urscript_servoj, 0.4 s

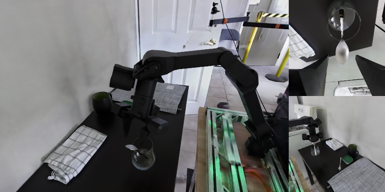R joints 20 122 118 -70 -20 133, 422 222 166, 13 42 -90, -95 33 2, 57. Camera 264 533 539, 30 -79 -53, -94 -33 -3
servoj([0.3574, 2.1238, 2.0509, -1.2137, -0.3535, 2.3154])
rq_move(86)

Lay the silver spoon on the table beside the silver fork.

servoj([0.3749, 2.1471, 1.9802, -1.1166, -0.3565, 2.3331])
rq_move(102)
